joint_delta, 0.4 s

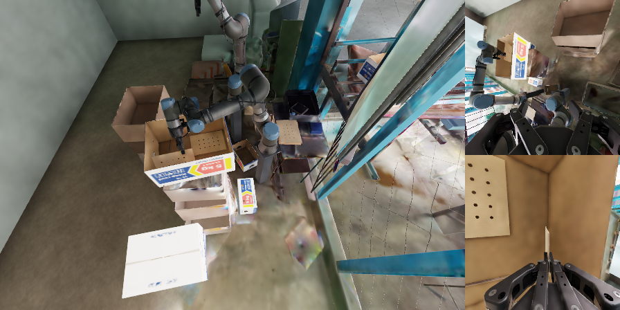R joints 88 -104 -83 -78 117 190, -614 -270 340, -8 -47 -88, -17 -86 48, 5. L joints 40 -92 -32 -162 118 -45, -166 515 697, -23 -47 -85, 11 86 -51, 88. Camera -566 -970 1300, 19 49 -85, 91 -42 -4

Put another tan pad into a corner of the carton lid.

R505490500513500506496
